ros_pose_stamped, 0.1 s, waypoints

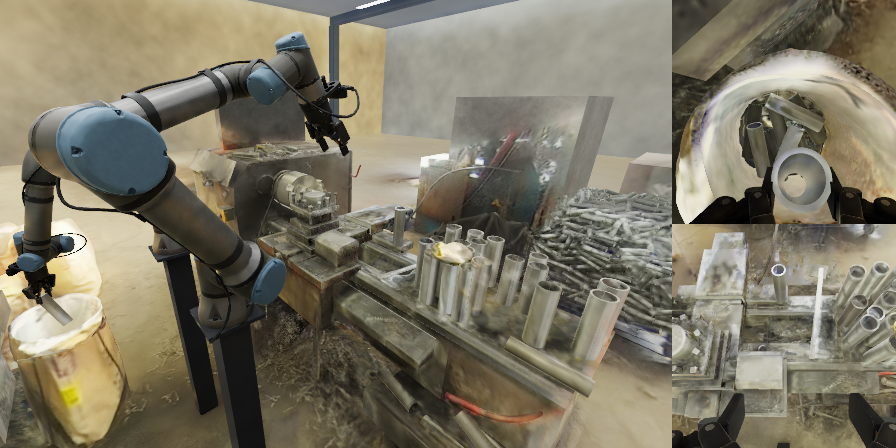R 370 -334 1352, 49 2 -87, 1 -100 -1, 88. L -483 684 670, -7 7 -100, 65 76 0, 45. Camera -240 -1058 1496, 60 71 -37, 76 -64 0
right_pose: {position: {x: 0.3698, y: -0.3345, z: 1.3517}, orientation: {x: -0.967, y: -0.004, z: -0.256, w: 0.008}}
right_gripper: {position: 0.0876}
left_pose: {position: {x: -0.4827, y: 0.6844, z: 0.6698}, orientation: {x: -0.347, y: -0.936, z: -0.019, w: 0.046}}
left_gripper: {position: 0.0445}

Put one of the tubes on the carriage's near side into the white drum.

left_pose: {position: {x: -0.4761, y: 0.6718, z: 0.6240}, orientation: {x: -0.371, y: -0.926, z: -0.023, w: 0.058}}
left_gripper: {position: 0.0051}
